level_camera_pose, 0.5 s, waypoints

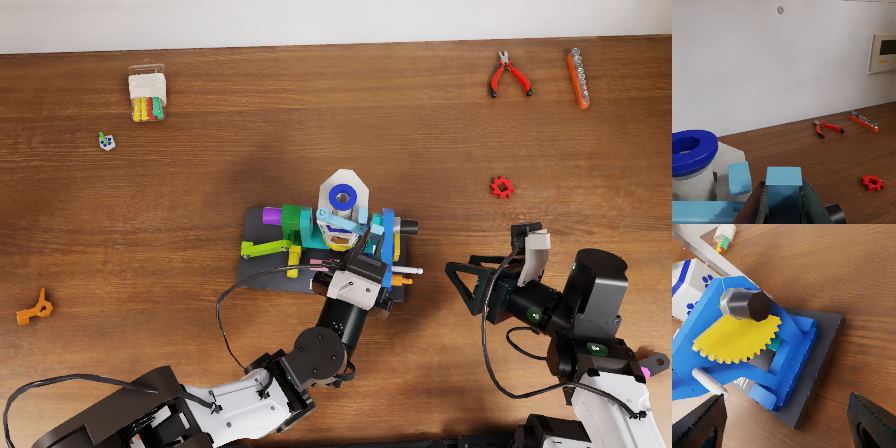R 192 772 236, -67 44 60, 72 59 37, 61. L 55 694 249, 37 -4 93, 93 1 -37, 15. Camera 906, 1 93 36, 100 -1 0
R548693309433544560572559537061 L514673312537496593593501463015

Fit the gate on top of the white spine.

R548693309433544559571559537061 L514673313532495594595500468000
